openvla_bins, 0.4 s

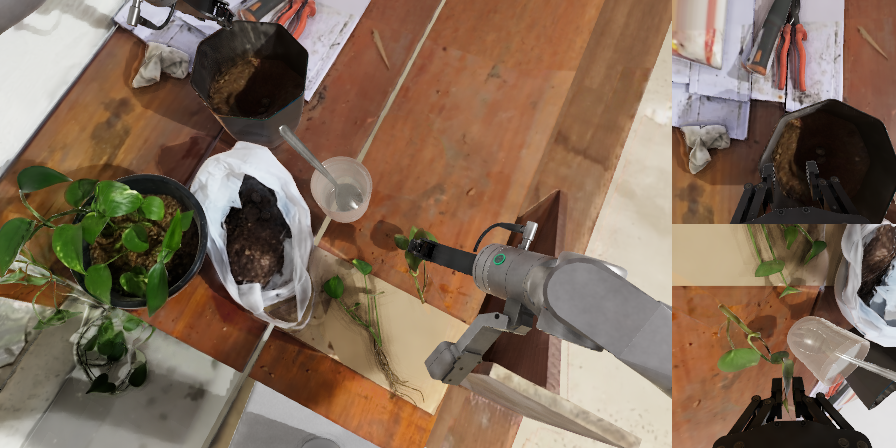R 115 34 660, -43 -14 89, -85 -28 -45, 10. L -172 -290 664, 16 -12 98, 94 34 -11, 32. Camera 769, 0 -30 -95

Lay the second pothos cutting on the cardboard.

131 162 116 129 123 113 24 128 128 128 128 128 128 114
